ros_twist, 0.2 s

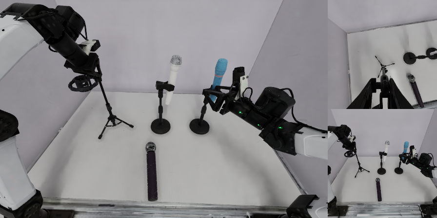R 344 -172 310, 78 62 4, -62 77 14, 73. L 419 286 331, 53 -10 -84, -19 -98 0, 35. Camera -90 6 592, 76 0 -65, 2 -100 1

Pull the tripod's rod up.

right_twist: {linear: {x: 0.000, y: 0.000, z: 0.000}, angular: {x: 0.00, y: 0.00, z: 0.00}}
right_gripper: {position: 0.072}
left_twist: {linear: {x: 0.017, y: -0.006, z: -0.034}, angular: {x: 0.02, y: 0.07, z: -0.03}}
left_gripper: {position: 0.000}
